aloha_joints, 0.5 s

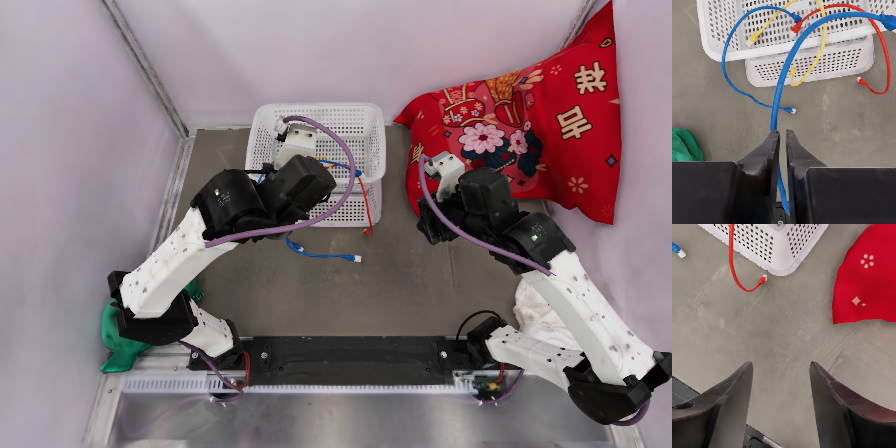R joints 33 56 71 -54 2 0, 225 -163 278, 66 41 -63, 53 -85 0, 46. L joints -63 87 119 -88 -46 -35, 227 114 375, 82 -1 -58, -13 -98 -16, 4. Camera -160 5 951, 49 4 -87, 0 -100 -4
[-1.097, 1.514, 2.074, -1.529, -0.808, -0.607, 0.05, 0.583, 0.973, 1.247, -0.938, 0.030, 0.005, 0.53]

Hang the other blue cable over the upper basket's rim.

[-0.914, 1.487, 1.933, -1.286, -0.706, -0.405, 0.00, 0.583, 0.973, 1.247, -0.938, 0.030, 0.005, 0.54]
